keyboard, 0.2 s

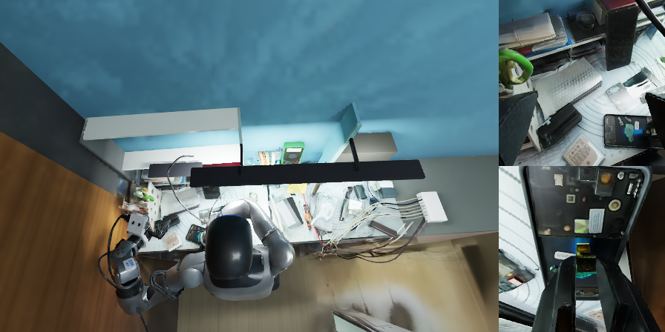R -186 1015 128, -23 97 8, -29 1 -96, 14. L -323 788 166, 25 58 77, 95 -1 -30, 82. Camera 1046, 0 91 42, 100 1 0

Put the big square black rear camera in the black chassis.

R> a8 r1 s3 e1 x14
